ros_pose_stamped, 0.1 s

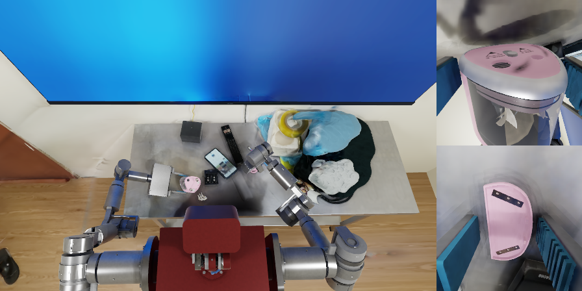R 473 -199 15, 12 8 -99, -57 82 0, 46. L 383 135 36, -2 -89 -45, 96 -14 24, 73. Camera -36 -6 1311, 44 -2 -90, -2 -100 1
right_pose: {position: {x: 0.4735, y: -0.1989, z: 0.0155}, orientation: {x: -0.301, y: 0.951, z: 0.019, w: 0.067}}
right_gripper: {position: 0.0456}
left_pose: {position: {x: 0.3827, y: 0.1354, z: 0.0356}, orientation: {x: 0.685, y: 0.507, z: -0.321, w: 0.412}}
left_gripper: {position: 0.0734}

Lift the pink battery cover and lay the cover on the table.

right_pose: {position: {x: 0.4737, y: -0.1987, z: 0.0153}, orientation: {x: -0.301, y: 0.951, z: 0.019, w: 0.068}}
right_gripper: {position: 0.0349}
left_pose: {position: {x: 0.3812, y: 0.1372, z: 0.0337}, orientation: {x: 0.689, y: 0.510, z: -0.319, w: 0.404}}
left_gripper: {position: 0.0327}
